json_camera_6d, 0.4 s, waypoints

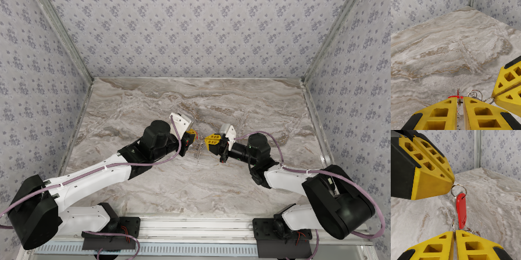R 42 38 792, -90 -31 32, 44 -72 53, 2. L -12 8 778, 66 -32 69, 72 55 -43, 3. Camera 871, 0 -53 -85
{"right": {"position": [0.042, 0.038, 0.792], "rotation": [-0.067, -0.616, -0.785, 0.438, -0.725, 0.532], "gripper": 0.002}, "left": {"position": [-0.012, 0.008, 0.778], "rotation": [0.242, -0.772, -0.588, 0.716, 0.551, -0.429], "gripper": 0.003}}

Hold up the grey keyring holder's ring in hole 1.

{"right": {"position": [0.041, 0.018, 0.775], "rotation": [-0.013, -0.542, -0.840, 0.459, -0.750, 0.477], "gripper": 0.000}, "left": {"position": [-0.011, 0.008, 0.778], "rotation": [0.242, -0.772, -0.588, 0.716, 0.551, -0.429], "gripper": 0.000}}
